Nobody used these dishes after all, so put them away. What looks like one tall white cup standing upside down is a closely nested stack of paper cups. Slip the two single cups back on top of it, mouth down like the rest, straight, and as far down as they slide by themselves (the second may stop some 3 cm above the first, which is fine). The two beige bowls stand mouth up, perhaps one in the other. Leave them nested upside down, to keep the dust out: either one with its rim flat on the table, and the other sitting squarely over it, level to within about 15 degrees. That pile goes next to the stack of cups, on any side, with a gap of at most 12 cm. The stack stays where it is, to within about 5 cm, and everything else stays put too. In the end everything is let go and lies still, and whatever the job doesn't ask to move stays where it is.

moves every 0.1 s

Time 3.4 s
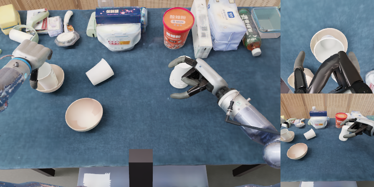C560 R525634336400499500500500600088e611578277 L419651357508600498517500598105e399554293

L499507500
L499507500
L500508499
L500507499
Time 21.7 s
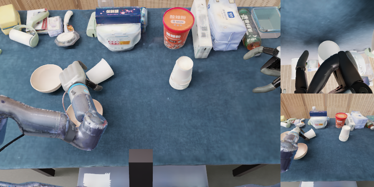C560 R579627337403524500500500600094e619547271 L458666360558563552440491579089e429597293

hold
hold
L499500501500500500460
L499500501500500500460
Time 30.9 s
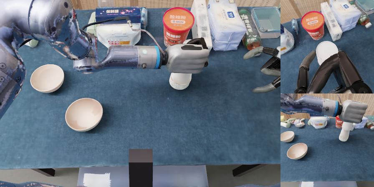C560 R579627337403524500500500600095e619547271 L539626358519571568594508466052e469551310

L500494500
L500493500
L500495500
L498498498
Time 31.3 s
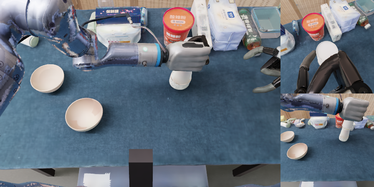C560 R579627337403524500500500600095e619547271 L539624358519571568594508466052e469550310

L495500496499500501500
L496503497
L498505499
L499507500
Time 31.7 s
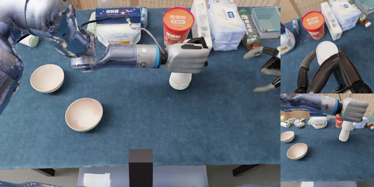C560 R579627337403524500500500600095e619547271 L538625357518572567593509465052e469549310

L499508501
L499507501
L498508500
L500500500500500500500
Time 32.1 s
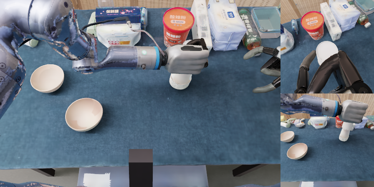C560 R579627337403524500500500600095e619547271 L539626358519571568593508465052e469551311

L500500500
hold
hold
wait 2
L500498500
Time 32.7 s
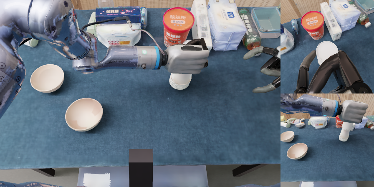C560 R579627337403524500500500600095e619547271 L538626358519571568593508465052e469551310

L500495500
L500493500
L500495500
L497497500
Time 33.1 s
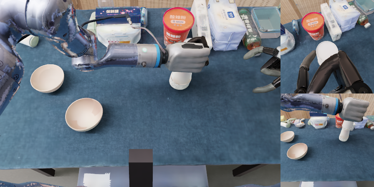C560 R579627337403524500500500600095e619547271 L538624357519571568593508465052e469549310

L494499500
L495502500
L497506501
L499508500
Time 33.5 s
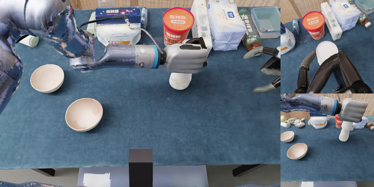C560 R579627337403524500500500600095e619547271 L537625357519571568593508465052e468550311

L499507501
L499507501
L498508501
L500500500
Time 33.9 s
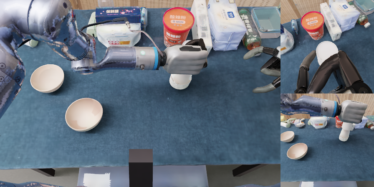C560 R579627337403524500500500600095e619547271 L538626357520570568593507465052e468552311

L500500500500500500500
hold
hold
hold
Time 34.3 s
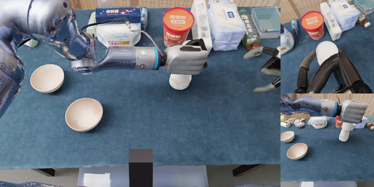C560 R579627337403524500500500600095e619547271 L538626357520571568593508465052e468552311

hold
L500498500
L500495500
L500492500
L500493500
L498496501499500499500
